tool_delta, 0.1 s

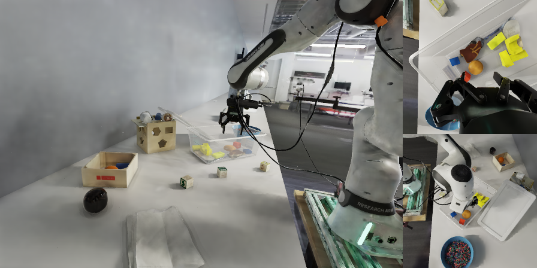R 174 269 919, -2 100 -3, -100 -2 -3, 82. Camera 358, 2 29 96, 100 -8 0

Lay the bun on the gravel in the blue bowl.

R494501511503499501499
